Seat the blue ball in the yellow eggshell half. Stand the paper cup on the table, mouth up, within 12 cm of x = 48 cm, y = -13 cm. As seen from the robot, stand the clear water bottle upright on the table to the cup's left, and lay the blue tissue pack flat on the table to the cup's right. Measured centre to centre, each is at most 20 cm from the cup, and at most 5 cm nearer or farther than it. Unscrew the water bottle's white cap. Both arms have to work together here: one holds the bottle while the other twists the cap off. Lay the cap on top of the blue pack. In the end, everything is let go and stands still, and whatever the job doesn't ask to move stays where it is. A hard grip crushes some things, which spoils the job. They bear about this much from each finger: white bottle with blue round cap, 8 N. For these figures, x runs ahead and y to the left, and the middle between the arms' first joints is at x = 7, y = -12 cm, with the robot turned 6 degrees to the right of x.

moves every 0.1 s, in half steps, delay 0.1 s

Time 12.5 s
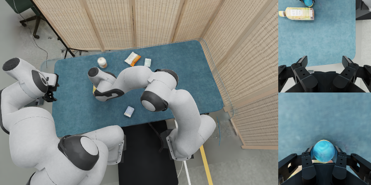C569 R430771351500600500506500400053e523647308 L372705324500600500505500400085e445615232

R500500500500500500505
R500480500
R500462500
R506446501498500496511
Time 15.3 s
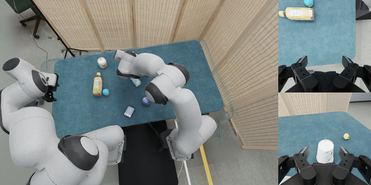C569 R529749389585552492491500400072e531646315 L372705324500600500505500400085e445615232

hold
hold
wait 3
R517514492
R534530485
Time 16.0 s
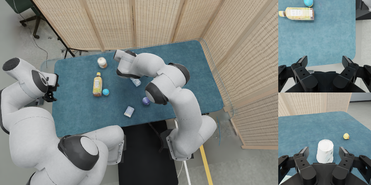C569 R529749388585553492491500400072e531646315 L372705324500600500505500400085e445615232

R552540487
R551534497
R538522500
R528518499
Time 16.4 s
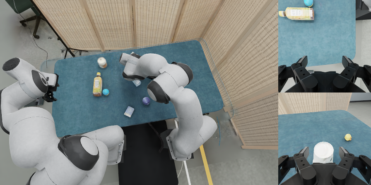C569 R539756386585553491490499400072e534645315 L372705324500600500505500400085e445615232

R524516498
R524516500
R520512500
R514508499
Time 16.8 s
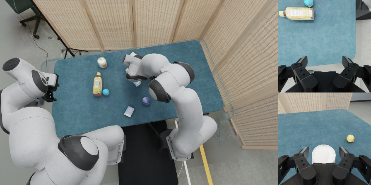C569 R544760385585553491490499400072e535644316 L372705324500600500505500400085e445615232

R512506499
R508504503
R510506503
R510506501
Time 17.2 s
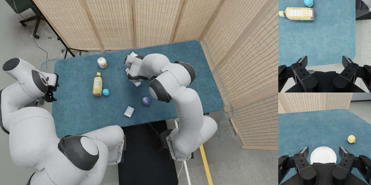C569 R546761385584553492490499400072e536644316 L372705324500600500505500400085e445615232

R512510499
R508506501
R504502504
hold
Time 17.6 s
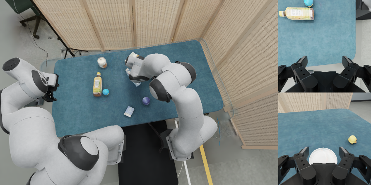C569 R548762385584553492490499400072e536644316 L372705324500600500505500400085e445615232

hold
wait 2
R500500502500500500475
R500500500500500500475
R500500500500500500479
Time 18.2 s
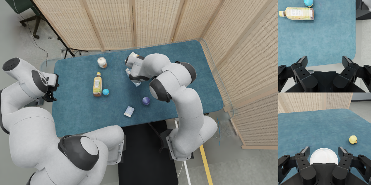C569 R548762385584553492491500400064e536644316 L372705324500600500505500400085e445615232

R500500500500500500487
R500498500 L524504504499500492500
L545510510499500486500
R498482500500500502500 L576520522502498480500
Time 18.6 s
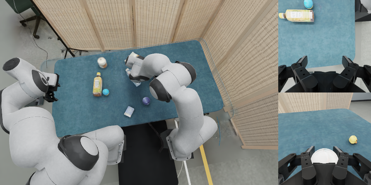C569 R548762385585553492491500400047e537643316 L375706325504600500505500400085e445615232

R498468500499500506500 L592526527504498476500
R493464491499498526500 L608528527503498472500
R490474481500498544500 L606524526503498470500
R487486471501496554500 L606526526503498470500
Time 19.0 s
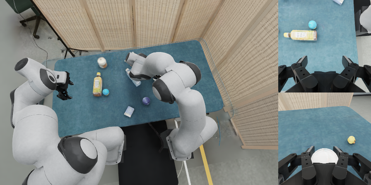C569 R546757385577563493492499400047e541637312 L395711330522597501506500400085e443615232

R483492468499496552500 L604528528505498472500
R473502467499496552500 L604528528503498472500
R475502467499496552500 L606528530503498470500
R475500467499496554500 L604530530503498470500
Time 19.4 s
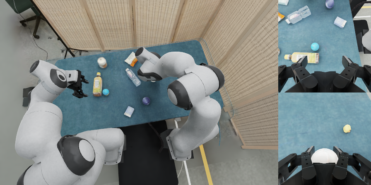C569 R541755379547588494496496400047e554624301 L418716336543590503507500400085e441615233

R475500467499496554500 L602530530505498472500
R473502467499496554500 L604528530505498472500
R473504467499496554500 L606528530505498470500
R473502467499496554500 L604530530503498470500
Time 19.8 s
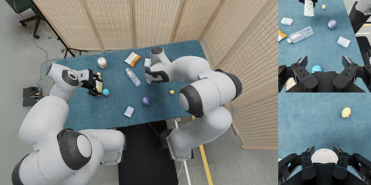C569 R536756374510599495501495400047e562618293 L440722341562579505508501400085e437614240

R471500469499496554500 L602530530503498472500
R469500469499496554500 L602528530503498472500
R469500471501496554500 L604528530503496470500
R470498473501496554500 L604530530505496470500
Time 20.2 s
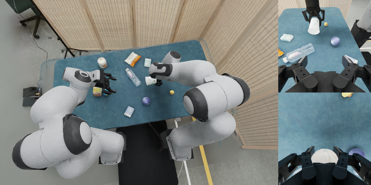C569 R530756367471596494505495400047e566616289 L463728347577563507509500400085e437613252

R470496473501496554500 L604530530505498472500
R472496473501496556500 L604526530503498472500
R472498473501498554500 L602526530503498470500
R478498478500498544500 L586524527503498474500
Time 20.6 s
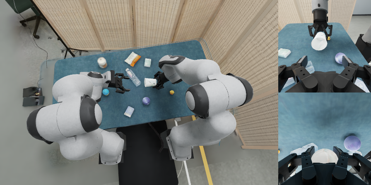C569 R524756361436577492510498400047e568617291 L485733353589545509510500401085e443614270

R482496482500496536500 L570522523502498480500
R487496493500498520500 L535508513501498490500
R496498502499500506500 L510500503
R498496502 L494496499
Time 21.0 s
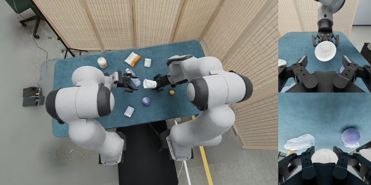C569 R522755358422561491511500401047e571619296 L497737357594534511511500401085e450617283

R496496498 L496498498
L498502496
L498502496
hold
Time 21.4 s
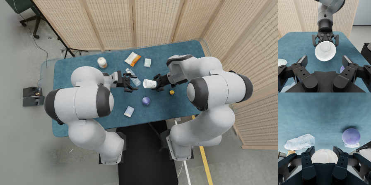C569 R521755358422562491511499401047e571619296 L497737357593534511511500401085e450617283

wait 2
L518506500
L536512504
L558522506
L557526510
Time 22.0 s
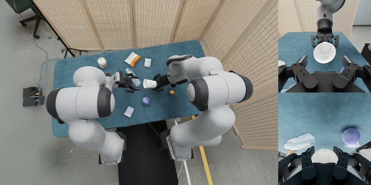C569 R521755358422562491511500401047e571619296 L501738356593534511511500401085e451617283

L547520509
L525510507
L520508506
L522510506
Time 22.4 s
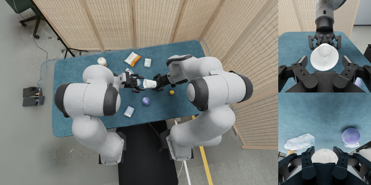C569 R521755358422562491511500401047e571619296 L510741357593534511511500401085e455619287

L528514505
L524512504
L516508506
L512506505
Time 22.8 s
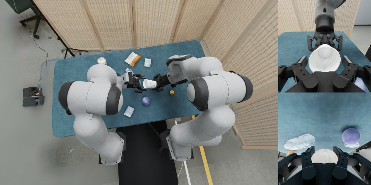C569 R521755358422562491511500401047e571619296 L514743358593534511511500401085e457619288

L514506503
L516508502
L516508504
L510506503
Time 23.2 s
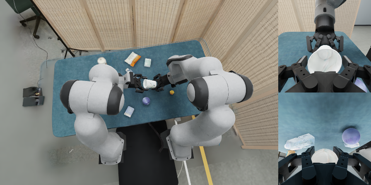C569 R521755358422562491511500401047e571619296 L516743358593534511511500401085e458620289

L504504502
L502502502500500500480
L502502502500500500480
L502502502500500500483
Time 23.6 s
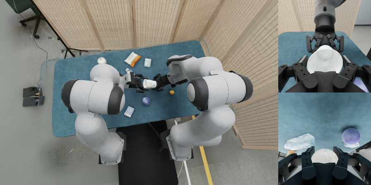C569 R521755358422562491511500401047e571619296 L517744358593534511511500401077e459620290

L502502502500500500492
hold
hold
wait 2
R500500500500500500522
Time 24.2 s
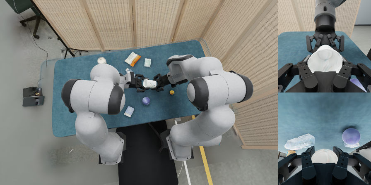C569 R521755358422562491511500401047e571619296 L517744359593534511511500401065e459620290

R500500500500500500522
R512490501500500500519 L482494496
R526480505500500500511 L462486494
R552460507501502494500 L459492492496498520500
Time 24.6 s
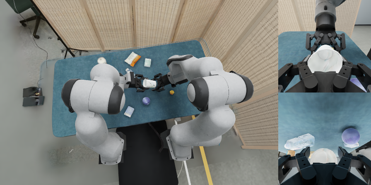C569 R523754358422562491512500401068e571618294 L515744359593534511512500401065e459620289

R568452507501502486500 L473504493490494537500
R576450503503500468500 L498516496489492549500
R576458499504500454500 L505526494487492549500
R579466498505500448500 L500534498487490549500
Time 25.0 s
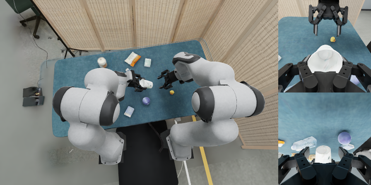C569 R537745360433574493511500401070e572614282 L511746358580559512517497401065e456616280

R581470492505500450500 L504530500487490549500
R589476493505500450500 L506526501487490549500
R591476495505502450500 L504528500487492551500
R587476492505502450500 L502530502487492549500
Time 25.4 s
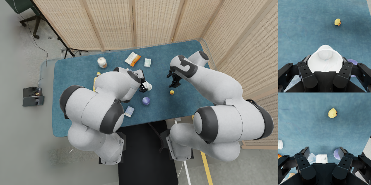C569 R555738359465594496512501401070e570612265 L512753358553584510525496403065e461616278

R585476494505500452500 L500526502488492543500
R549486497503500472500 L500516502493494529500
R532490499502502480500 L498514504493494529500
R516498500501502490500 L496512502496496524500
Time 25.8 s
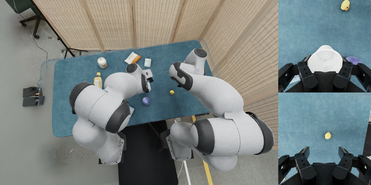C569 R569734358492600499512500401070e567612256 L513758358527596506531497405065e466618280

R530490499502502484500 L498518502493494535500
R520492500501500490500 L496522502491492533500
R510496501 L496526504493494535500
L499524506496496518500
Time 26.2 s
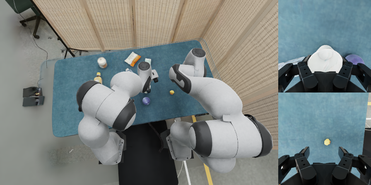C569 R573733358500600500512500401070e566612254 L512762358505600501535499407065e471620282

L496524502
L494512501
hold
hold
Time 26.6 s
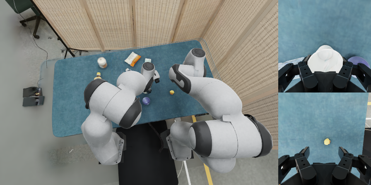C569 R573733358500600500511500401070e566612254 L512766359500600499537499407065e476623285

hold
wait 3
L500498500500500500520
L500498500500500500520
L500498500500500500518
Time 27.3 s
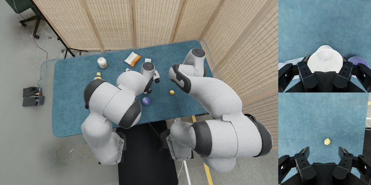C569 R573733358500600500511500401070e566612255 L512766358500600500537500407072e475622285

L498500500500500500509
L500484500
L500468500
R477506490498492502506 L500444498
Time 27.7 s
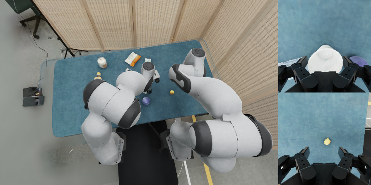C569 R573733358500600500511500401070e566612254 L512764359500600500537500407085e474622284

R454514479498486504506 L496432498
R419522462495478508500 L488442497
R406524455495472510500 L478458494
R396524452493470511500 L451470489
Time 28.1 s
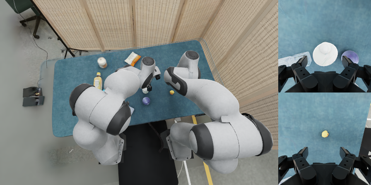C569 R561736353496600497525498403076e566612254 L511752358500600500537500407085e465617277

R398524454493470511500 L431464487
R398524456493472511500 L405462485
R396524456493472509500 L399468482
R396524456493470509500 L397476480
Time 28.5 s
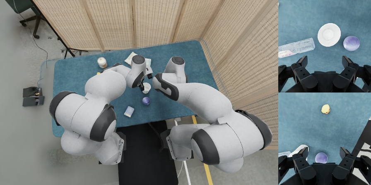C569 R538741343490599490546495411076e567612254 L495745356500600500537500407085e452614270

R396522458493470509500 L399478480
R397524460493470511500 L397478480
R396524458493470511500 L395480480
R398528456493470511500 L397480482
